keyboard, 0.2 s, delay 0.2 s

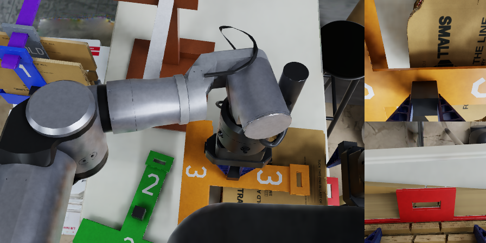R 324 788 146, -9 100 0, -10 0 -100, 95. L 107 738 170, 2 99 -15, 100 -3 -9, 26. Camera 891, 0 93 36, 100 0 0

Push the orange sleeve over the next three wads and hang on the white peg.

L> d2 f3 x17
